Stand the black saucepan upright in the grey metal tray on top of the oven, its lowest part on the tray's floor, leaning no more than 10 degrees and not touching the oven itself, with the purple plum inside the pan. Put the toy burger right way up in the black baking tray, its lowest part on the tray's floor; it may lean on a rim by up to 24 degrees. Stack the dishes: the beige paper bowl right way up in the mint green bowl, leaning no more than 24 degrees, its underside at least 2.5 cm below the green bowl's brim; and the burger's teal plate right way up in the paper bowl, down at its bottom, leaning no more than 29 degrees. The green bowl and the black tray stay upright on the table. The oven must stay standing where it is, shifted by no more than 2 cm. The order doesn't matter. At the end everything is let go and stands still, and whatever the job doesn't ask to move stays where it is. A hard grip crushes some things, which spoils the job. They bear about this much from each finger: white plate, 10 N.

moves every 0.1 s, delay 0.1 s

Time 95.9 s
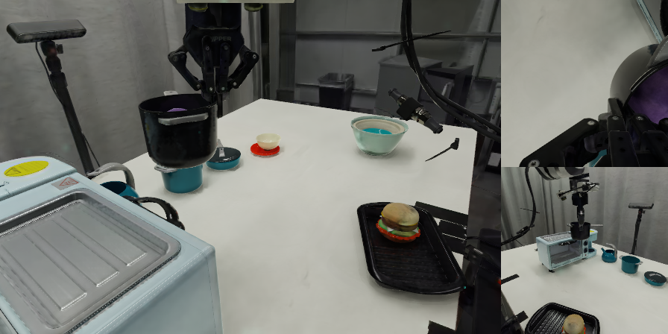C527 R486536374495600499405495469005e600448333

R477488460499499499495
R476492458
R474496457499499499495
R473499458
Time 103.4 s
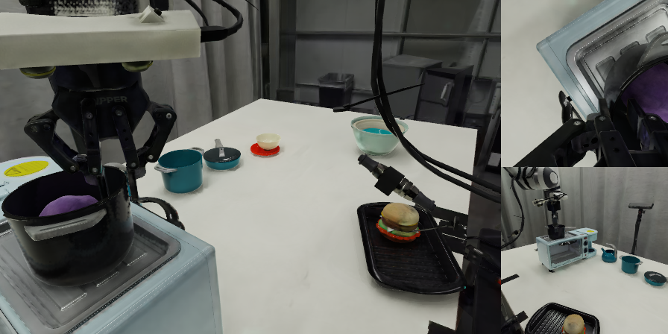C527 R464545330496600498407496463024e585455328

R499457500
R503443500
R505448500
R507459499
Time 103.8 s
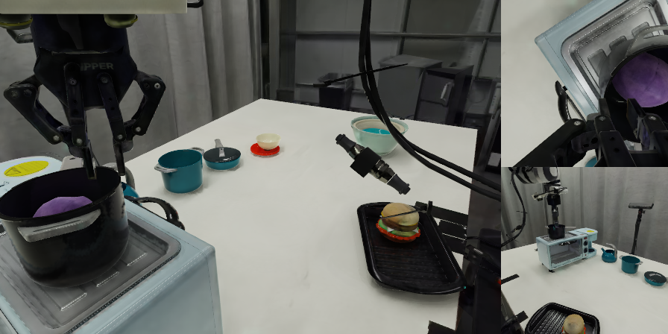C527 R462538330495600498407495463024e585455328

R508477498
R508490498
R507496498
R507497498
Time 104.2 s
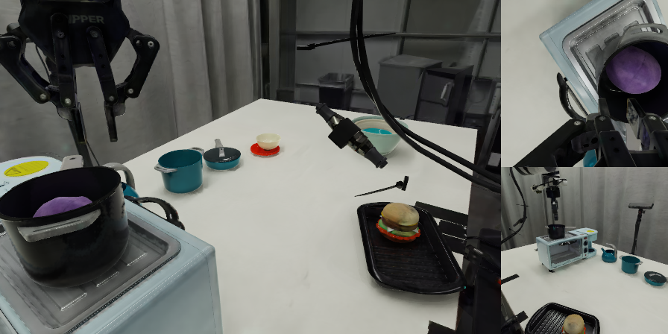C527 R462528331495600499407495463024e586454327

R505497498
R504497498
R502497498
R501498498
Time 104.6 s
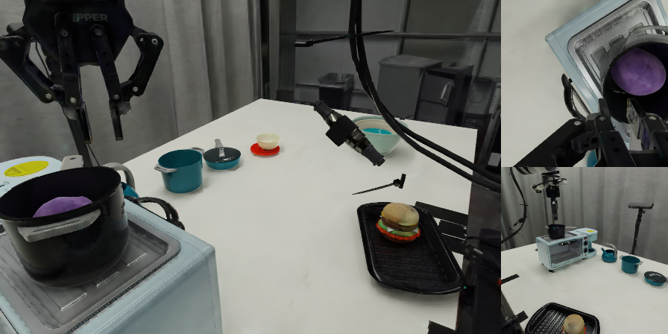C527 R463528331496600499407496463024e586454327

R501499498
hold
hold
hold
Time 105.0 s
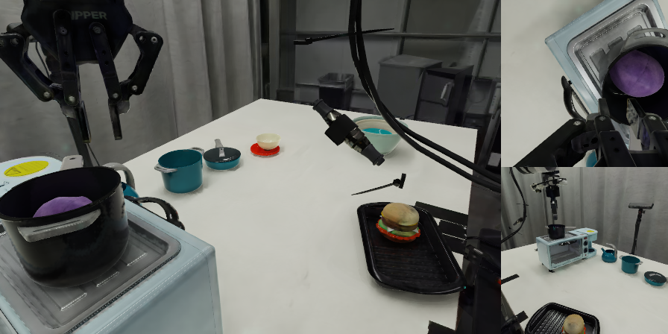C527 R463527330496600498407496463024e586454327

hold
hold
hold
hold
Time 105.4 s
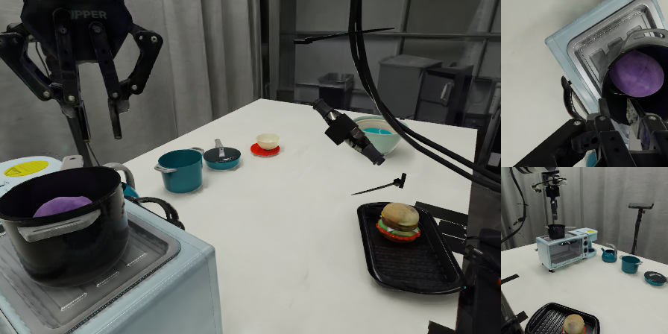C527 R463527330496600498407496463024e586454327

hold
hold
hold
hold
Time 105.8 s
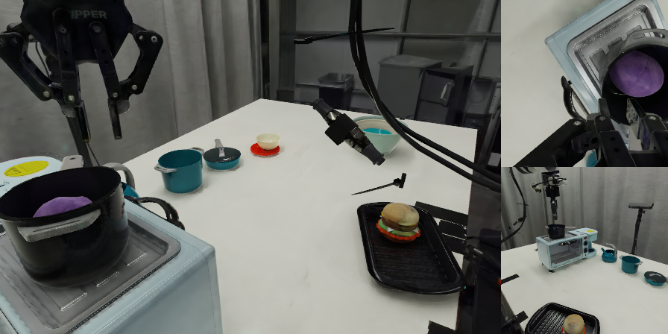C527 R463527330496600498407496463024e586454327

hold
hold
hold
hold
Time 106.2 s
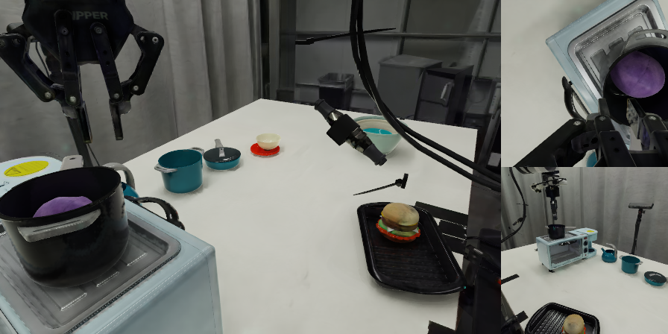C527 R464527330497600498407496463024e587454327

done
